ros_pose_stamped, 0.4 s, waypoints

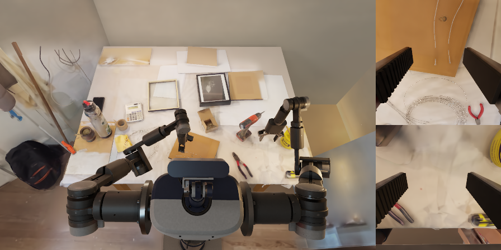R 456 -426 106, -3 0 -100, -1 -100 0, 75. L 413 59 105, 0 -2 -100, -99 17 0, 65. Camera -165 15 1293, 52 2 -85, 1 -100 -1
right_pose: {position: {x: 0.4565, y: -0.4260, z: 0.1059}, orientation: {x: -1.000, y: 0.007, z: 0.016, w: 0.002}}
right_gripper: {position: 0.0748}
left_pose: {position: {x: 0.4128, y: 0.0587, z: 0.1047}, orientation: {x: 0.646, y: -0.764, z: 0.008, w: 0.008}}
left_gripper: {position: 0.0646}

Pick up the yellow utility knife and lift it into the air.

right_pose: {position: {x: 0.4564, y: -0.4260, z: 0.1059}, orientation: {x: -1.000, y: 0.007, z: 0.016, w: 0.002}}
left_pose: {position: {x: 0.4116, y: 0.1027, z: 0.1924}, orientation: {x: 0.707, y: -0.706, z: 0.029, w: 0.026}}
left_gripper: {position: 0.0698}
